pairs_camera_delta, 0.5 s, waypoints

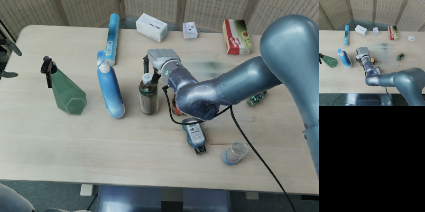R -34 -85 768, -69 47 55, -24 -87 44, 30, tips -40 92 111, -60 120 132, -60 81 85, -71 68 75, -75 71 47. L -420 -123 730, 69 22 69, -4 -94 34, 58, tips -10 84 127, 3 134 140, 8 93 80, 28 73 79, 50 83 86. Camera 848, 0 -46 -89

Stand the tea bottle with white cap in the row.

R: position x=+1 y=-1 z=+4 rotation rx=+0.2 ry=+0.1 rz=+0.1 grip=-30 thumb thumb_x=+0 thumb_y=+0 thumb_z=+0 index index_x=+0 index_y=+0 index_z=+0 | L: position x=+0 y=+0 z=+0 rotation rx=+0.0 ry=+0.1 rz=-0.1 grip=+6 thumb thumb_x=+0 thumb_y=+1 thumb_z=+0 index index_x=+0 index_y=-1 index_z=+0 middle middle_x=+0 middle_y=+0 middle_z=+0
